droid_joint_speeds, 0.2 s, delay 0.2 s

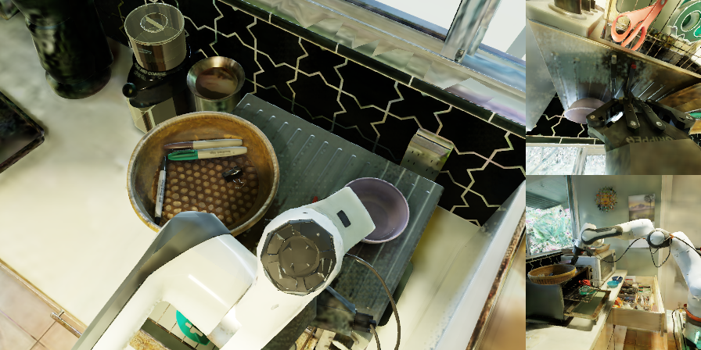R joints -11 30 15 -71 6 127 -28, 819 37 269, 43 21 -88, -43 90 0, 7. Camera 516 -121 987, 41 34 -85, 65 -76 1

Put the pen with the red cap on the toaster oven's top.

[0.01, 0.02, 0.00, 0.04, -0.02, -0.04, 0.01, 0.76]
